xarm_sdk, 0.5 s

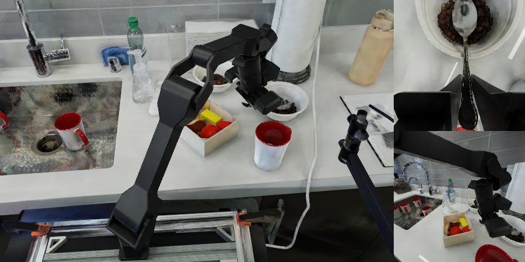R 384 -319 73, 13 -22 -97, -88 -47 -1, 11. Camera -347 -120 719, 70 -3 -71, -4 -100 0
arm.set_servo_cartesian([383.9, -318.9, 73.3, -179.7, -14.9, -61.9])
arm.set_gripper_position(108)

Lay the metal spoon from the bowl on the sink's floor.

arm.set_servo_cartesian([381.5, -314.8, 90.6, -179.7, -15.9, -61.9])
arm.set_gripper_position(39)
